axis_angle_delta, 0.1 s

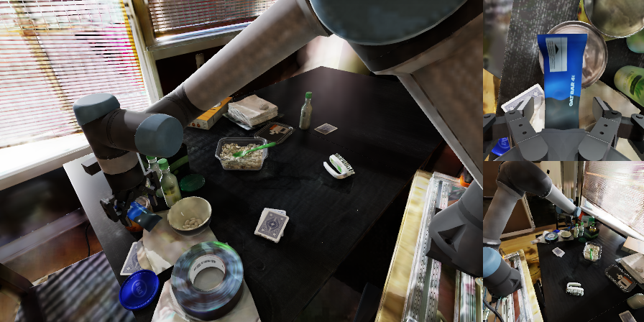R 657 338 83, 0 0 -100, 7 -100 0, 72. Camera 191 499 542, 50 -63 -60, -80 -60 -4

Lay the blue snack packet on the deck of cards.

position: -0.1 0.0 -0.2; rotation: 0.00 0.00 1.00 0.5; gripper: 3.2
